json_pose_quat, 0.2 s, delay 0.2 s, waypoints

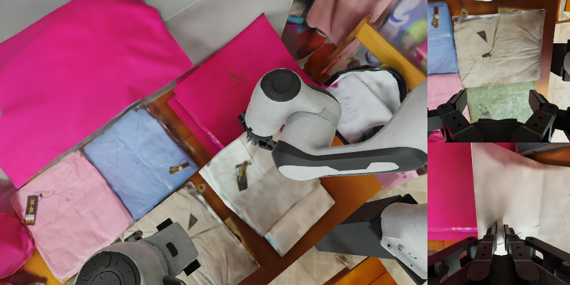R 464 -67 152, 3 1 -100, -99 -11 -3, 10. L 336 304 308, 0 2 -100, -100 1 0, 85. Camera 311 184 968, 24 -18 -95, -59 -81 0
{"right": {"position": [0.464, -0.067, 0.152], "rotation": [0.014, -0.745, 0.667, -0.009], "gripper": 0.010}, "left": {"position": [0.336, 0.304, 0.308], "rotation": [0.006, -0.703, 0.711, 0.007], "gripper": 0.085}}

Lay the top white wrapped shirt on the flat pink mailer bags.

{"right": {"position": [0.533, -0.071, 0.208], "rotation": [0.057, -0.719, 0.691, -0.050], "gripper": 0.000}}
